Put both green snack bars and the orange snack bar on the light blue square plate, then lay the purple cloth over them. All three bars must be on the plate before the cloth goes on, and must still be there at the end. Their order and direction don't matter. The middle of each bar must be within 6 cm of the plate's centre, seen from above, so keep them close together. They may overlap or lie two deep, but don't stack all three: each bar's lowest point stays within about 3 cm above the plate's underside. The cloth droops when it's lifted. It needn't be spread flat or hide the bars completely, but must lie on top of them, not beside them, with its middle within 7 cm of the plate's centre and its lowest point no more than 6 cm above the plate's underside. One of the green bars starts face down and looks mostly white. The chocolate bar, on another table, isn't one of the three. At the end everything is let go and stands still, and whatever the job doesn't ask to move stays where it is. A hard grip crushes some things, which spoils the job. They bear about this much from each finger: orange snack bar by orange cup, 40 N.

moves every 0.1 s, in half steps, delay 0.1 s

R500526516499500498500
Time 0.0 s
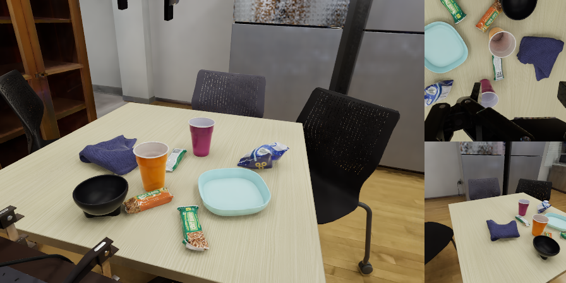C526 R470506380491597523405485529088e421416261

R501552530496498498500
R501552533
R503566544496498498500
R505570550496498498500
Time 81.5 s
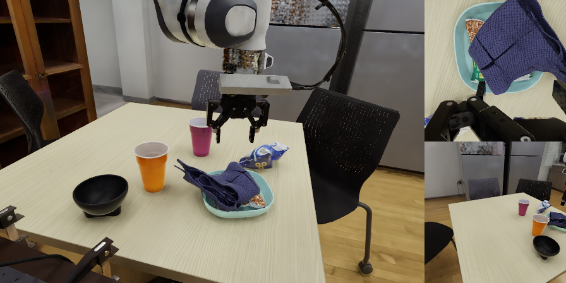C526 R516571392499600503401499487079e452435322

R502474483493500498508
R503488485492500496500
R504496486492500496500
R505500488492500496500
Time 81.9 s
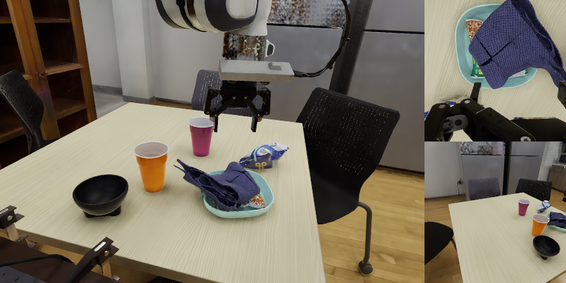C526 R516566391498600503401499487088e450432319

R505500491492500496500
R508500491492500496500
R508498491492502496500
R506498495495502497500
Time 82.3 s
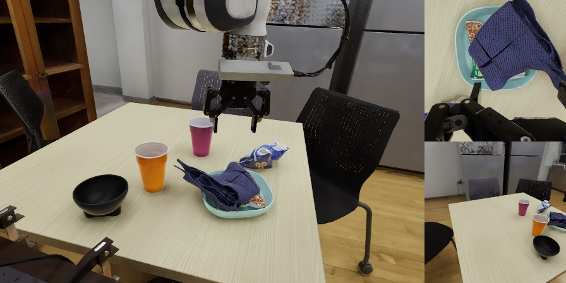C526 R516566390499600502401499486088e450432319

R504498499
R504498502
R504498502
R504500502
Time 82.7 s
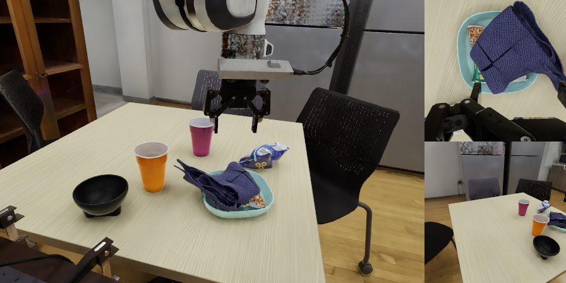C526 R516566389500600500401500487088e450432319

R503500503
hold
hold
hold
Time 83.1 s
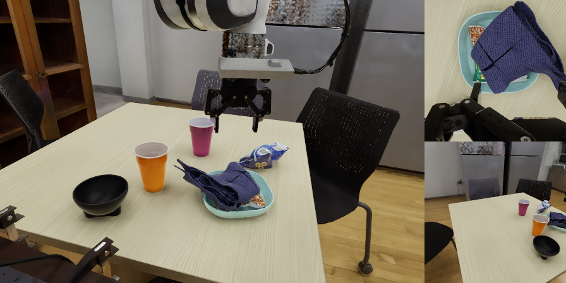C526 R516566389500600500401500487088e450432319

hold
hold
hold
hold
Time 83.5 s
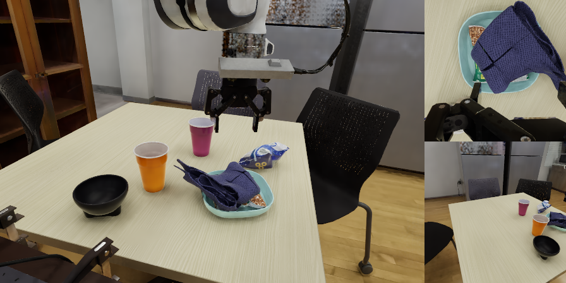C526 R516566389500600500401500487088e450432319

hold
hold
hold
hold
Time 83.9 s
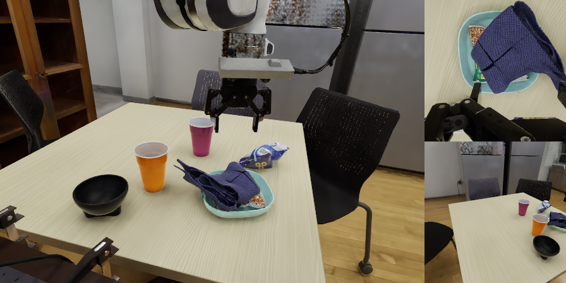C526 R516566389500600500401500487088e450432319

done
